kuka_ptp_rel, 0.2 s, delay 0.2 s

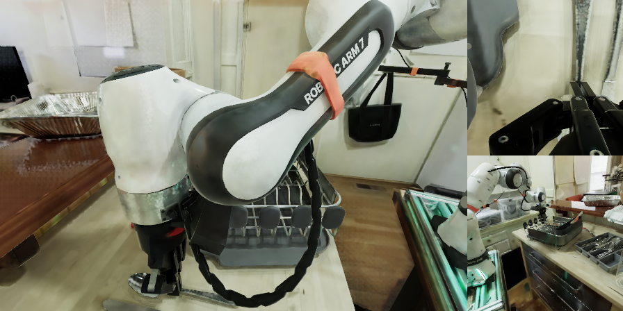R joints 22 47 18 -83 -13 125 24, 568 427 25, -7 0 -100, -32 95 3, 7. Camera 387 614 397, 36 -82 -44, -91 -41 3

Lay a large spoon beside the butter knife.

PTP_REL {A1 0.07, A2 -0.13, A3 -0.17, A4 -0.22, A5 0.29, A6 0.25, A7 -0.13}
GRIP(0.1)
